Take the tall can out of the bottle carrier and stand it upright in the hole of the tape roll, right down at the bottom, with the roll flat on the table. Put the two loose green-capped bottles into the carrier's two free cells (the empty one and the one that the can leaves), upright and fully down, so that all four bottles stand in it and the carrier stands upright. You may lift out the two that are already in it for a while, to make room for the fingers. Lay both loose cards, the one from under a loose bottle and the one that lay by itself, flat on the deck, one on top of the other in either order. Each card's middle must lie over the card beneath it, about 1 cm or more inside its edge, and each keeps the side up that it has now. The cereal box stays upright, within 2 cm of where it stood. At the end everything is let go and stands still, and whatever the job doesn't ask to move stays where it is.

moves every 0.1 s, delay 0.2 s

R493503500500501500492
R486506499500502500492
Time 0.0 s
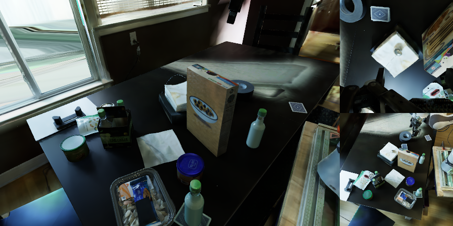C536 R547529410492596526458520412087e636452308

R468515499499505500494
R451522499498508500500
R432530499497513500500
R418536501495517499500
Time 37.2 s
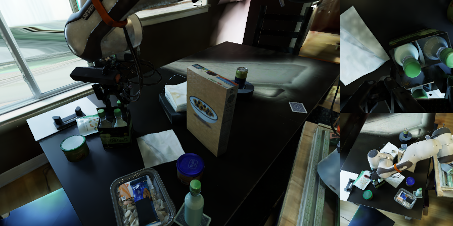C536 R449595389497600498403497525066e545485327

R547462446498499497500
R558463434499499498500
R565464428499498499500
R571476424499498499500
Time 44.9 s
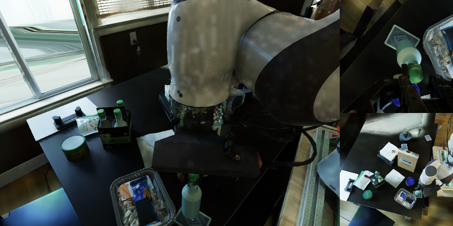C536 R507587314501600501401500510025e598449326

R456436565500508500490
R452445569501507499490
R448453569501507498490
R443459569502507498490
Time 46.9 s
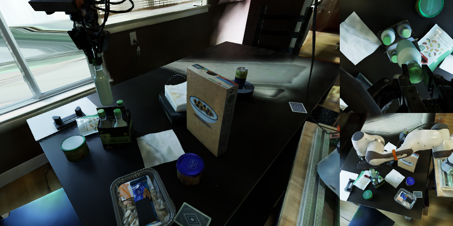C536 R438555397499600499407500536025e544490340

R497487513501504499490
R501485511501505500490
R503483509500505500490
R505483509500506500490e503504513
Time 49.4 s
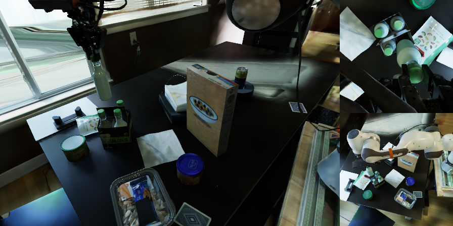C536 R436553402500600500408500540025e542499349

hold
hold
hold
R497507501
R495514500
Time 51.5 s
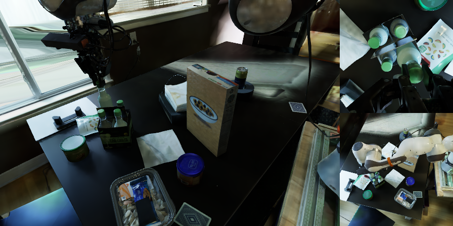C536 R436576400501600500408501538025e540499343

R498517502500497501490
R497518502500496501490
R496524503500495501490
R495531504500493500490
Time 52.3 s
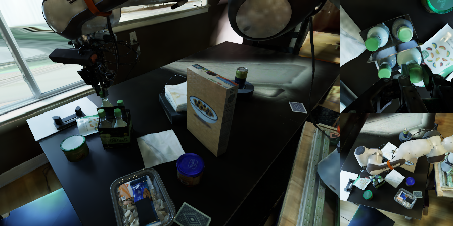C536 R436589400501600501404501528025e539502342

R498525504
R498518503
R497512503
R497509503
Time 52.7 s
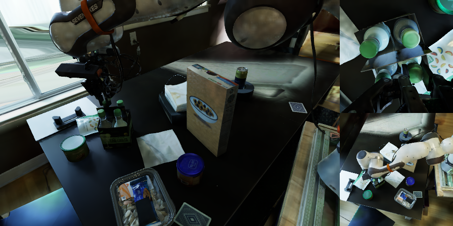C536 R436597400502600501403501525025e538505342

R497507503
R496506503
R496505503499501502519
R496505503499501502519
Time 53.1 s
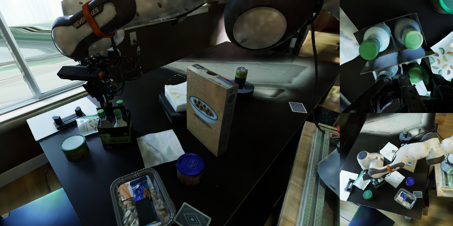C536 R437598400501600501403501525025e538505342

R497505502499501502519
R497505502498501501512
R498505501
R498505502
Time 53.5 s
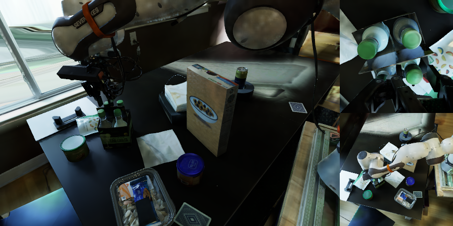C536 R436598400501600501403500525044e538505342

R499504503
R499503503
R498501502
R497500501
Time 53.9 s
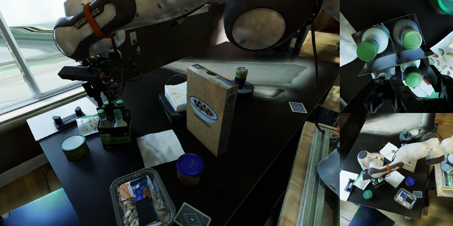C536 R436600400500600499403500526044e538506342

R498499500
hold
hold
R502499500
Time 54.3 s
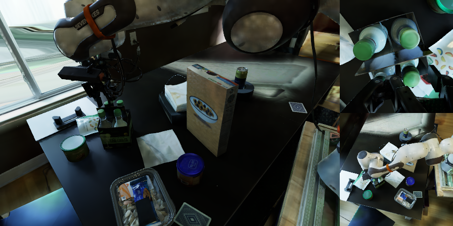C536 R435600401499600500403499526044e538507343

R502499500
hold
hold
hold
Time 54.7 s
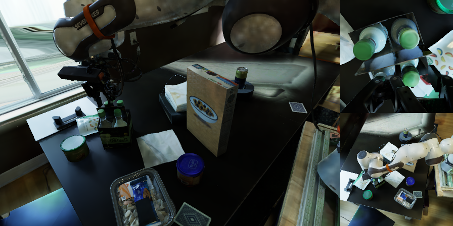C536 R436599401500600499403500526044e538507343

hold
R502493499
R503486498
R504476497501501500533
R506468496500500500533
R514467487500498500531
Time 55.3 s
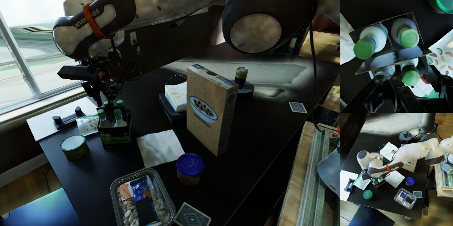C536 R435598401500600500403500526046e538506343

R521471478500496499521
R535480465500492499512
R545487456501489498500
R555493449501486499500
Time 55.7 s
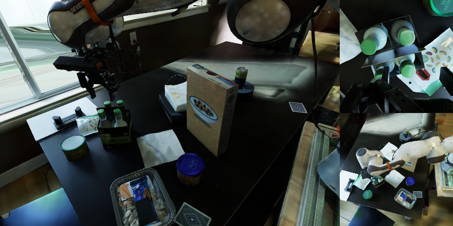C536 R436590397499600499403499523077e540499339

R563496443501483499500
R571499437501480500500
R577500433500477500500
R582502429500474500500e564426476
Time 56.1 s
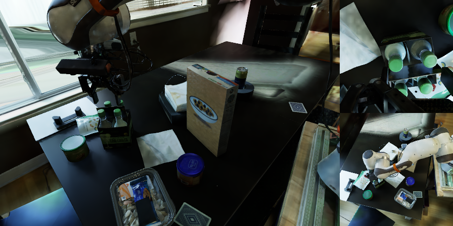C536 R446589384500600500400500509077e546485329

R585503427500471500500
R585504424499469501500
R584505421498468502500
R582506420498467502500
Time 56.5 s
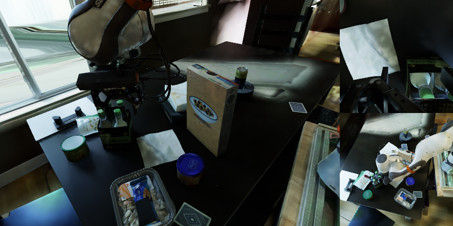C536 R464591367502600501401502485077e558470322

R581507420498466502500
R578509421499466503500
R576512422499467503500
R572520424499468503500
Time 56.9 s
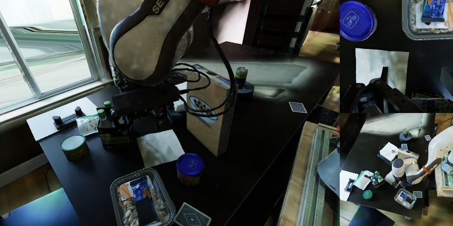C536 R483594346503600501410503457077e572459319

R569527427498469503500
R563538434498471503500
R559546441499473503500
R549548452499478502500
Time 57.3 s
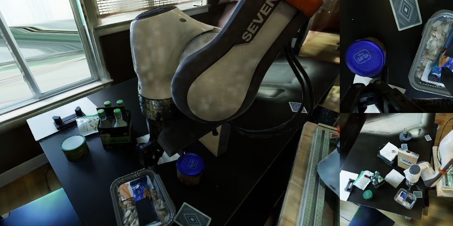C536 R499602325502600500426502433077e579455317

R541548462500481502500
R529540475501486502500
R522532484501489502500
R515521492501493502500e487508497
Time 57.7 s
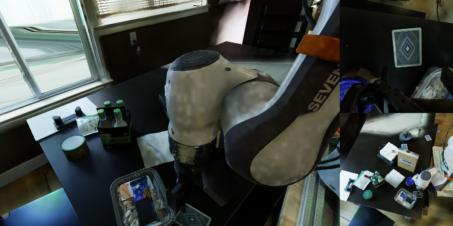C536 R510616312502600499438501421077e577457312

R512513496500494502500
R510506499500496502500
R508501500500496502500
R508499499500496502500
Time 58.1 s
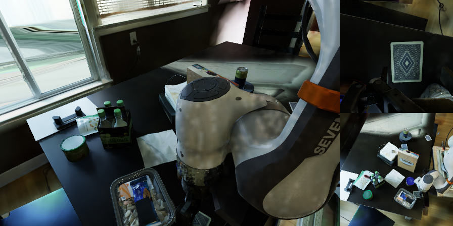C536 R512621310502600500441501420077e572460310

R508499498500495502500
R508499498500495502500
R508499498500495502500
R508499499501496502500
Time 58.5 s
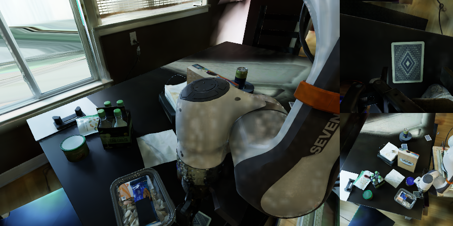C536 R512621310502600499441501419077e572460310

R507499500
R505497500
R503496499
R501496499
